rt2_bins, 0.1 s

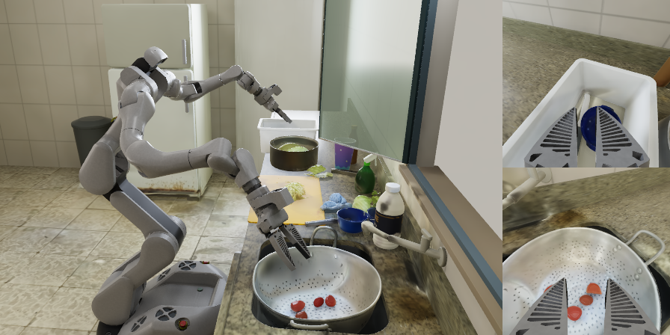R 621 -639 228, 57 -36 -74, -53 -85 0, 69. L 547 654 323, 66 29 -69, 42 -91 1, 34. Camera 604 -1763 920, -10 93 -34, 99 11 0

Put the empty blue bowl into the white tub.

0 128 128 128 128 128 128 106 127 127 126 128 128 128 181
